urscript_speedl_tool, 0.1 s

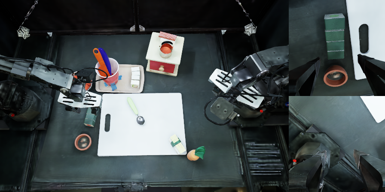R 263 606 255, 2 100 1, -78 0 63, 42. L -227 751 263, 4 100 -2, 99 -4 -13, 59. Camera 843, 0 91 40, 100 0 0

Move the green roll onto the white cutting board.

speedl(in_tool([0.000, 0.000, 0.000, 0.00, 0.00, 0.00]), a=5) # right
rq_move(79) # right
speedl(in_tool([0.004, 0.000, 0.033, 0.00, 0.00, 0.00]), a=5) # left
rq_move(0) # left
